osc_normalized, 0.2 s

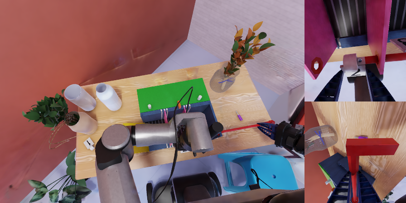R 257 -381 146, 65 30 -70, -73 1 -68, 12. L 229 8 135, -10 3 -99, -12 -99 -2, 46. Camera 199 138 895, 37 -2 -93, -19 -98 -5

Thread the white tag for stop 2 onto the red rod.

[0.000, 0.000, 0.000, 0.000, 0.000, 0.000, 1.00, -0.001, -0.026, -0.001, 0.000, 0.000, 0.000, 0.98]
